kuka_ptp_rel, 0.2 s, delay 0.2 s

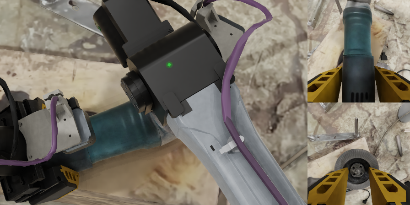R joints 32 139 141 -85 15 61, 436 -35 240, 23 -16 -96, -50 -87 2, 38. L joints -7 107 71 -35 33 57, 384 123 181, 20 -57 -80, -94 -34 1, 61. Camera 168 -1 1091, 29 1 -96, 1 -100 -1

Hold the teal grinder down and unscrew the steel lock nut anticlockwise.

R: PTP_REL {A1 -0.14, A2 0.59, A3 1.09, A4 -0.02, A5 -0.42, A6 -0.11}
R: GRIP(25.6)
L: GRIP(20.3)
